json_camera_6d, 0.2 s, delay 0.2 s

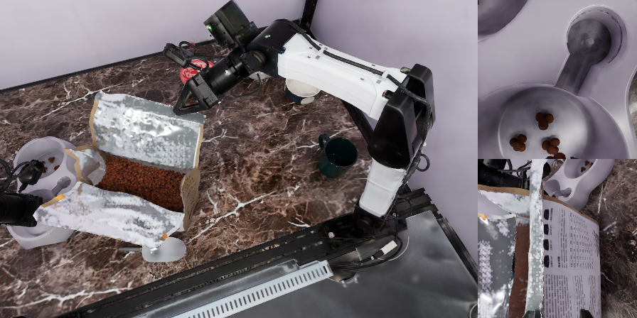R -119 -108 640, -80 50 33, 14 -37 92, 31. L -482 125 740, 1 20 98, 99 12 -3, 15. Camera 790, 1 -44 -90
{"right": {"position": [-0.119, -0.108, 0.640], "rotation": [-0.581, -0.781, -0.229, 0.140, -0.373, 0.917], "gripper": 0.031}, "left": {"position": [-0.482, 0.125, 0.740], "rotation": [0.121, -0.973, 0.197, 0.993, 0.117, -0.033], "gripper": 0.015}}

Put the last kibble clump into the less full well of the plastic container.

{"right": {"position": [-0.119, -0.108, 0.640], "rotation": [-0.581, -0.781, -0.229, 0.140, -0.373, 0.917], "gripper": 0.031}, "left": {"position": [-0.475, 0.139, 0.768], "rotation": [0.106, -0.972, 0.211, 0.994, 0.102, -0.033], "gripper": 0.013}}
